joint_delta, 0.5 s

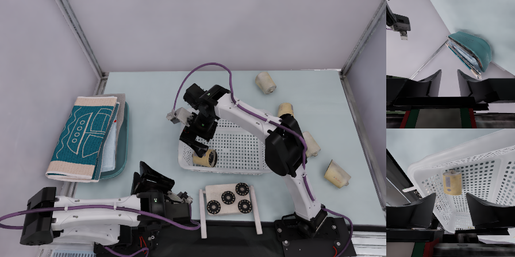R joints 42 125 114 -69 -19 -23, 292 18 111, -8 36 -93, 92 -34 -21, 82. L joints -85 65 41 -75 -66 28, 170 215 196, 90 14 -40, -41 55 -73, 45. Camera -171 24 959, 54 3 -84, -5 -100 -6

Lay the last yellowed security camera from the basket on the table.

R499501498509499494499 L502503505491473495501
